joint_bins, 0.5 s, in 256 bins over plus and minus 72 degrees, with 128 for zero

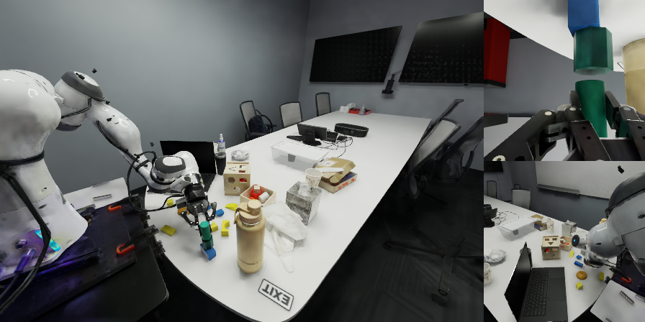R joints 77 85 -47 -133 30 144 109, 357 -159 103, -22 -85 -48, 97 -24 -1, 30. Camera 189 -573 584, 57 69 -44, 77 -64 -1

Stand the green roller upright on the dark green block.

126 125 129 127 123 130 131 158
